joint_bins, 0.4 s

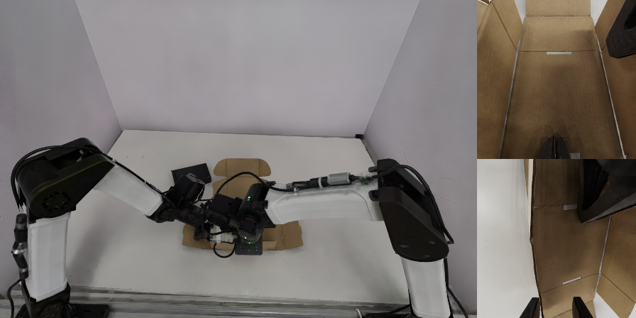R joints 70 119 88 -52 21 -22, 199 -24 62, 38 0 -93, 93 1 38, 25. L joints -43 114 50 15 33 32, 251 40 15, 3 -77 -64, -100 -3 -1, 0. Camera -172 1 675, 75 1 -66, 2 -100 1

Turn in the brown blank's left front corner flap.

128 128 128 128 128 128 73 128 128 127 128 128 128 0
